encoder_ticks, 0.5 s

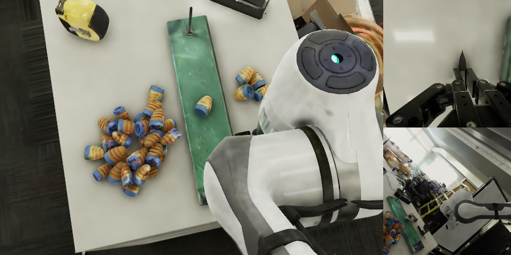R joints -5 24 6 -116 -5 139 -2, 599 5 21, -1 -1 -100, -10 99 -1, 13. Camera 462 148 700, 26 -2 -97, -8 -100 0
1986,2326,2119,729,1986,3633,2022,13

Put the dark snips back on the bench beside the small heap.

1981,2347,2123,747,1991,3643,2006,2
